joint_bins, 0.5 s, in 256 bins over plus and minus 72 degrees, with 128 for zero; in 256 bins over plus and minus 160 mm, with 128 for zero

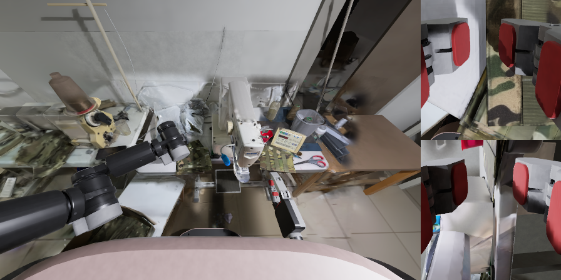R joints -136 104 -111 82 9 44 -122, 415 -329 37, 99 3 -14, -14 0 -99, 48. L joints -129 -114 148 -47 1 87 -90, 549 219 30, 33 19 -93, 49 -87 0, 32. Torso joints 49. Base. Camera 81 -1 749, 64 0 -77, 0 -100 0

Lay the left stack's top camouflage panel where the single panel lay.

128 128 128 128 128 128 128 118 128 128 127 127 127 129 129 76 128 128 128 128
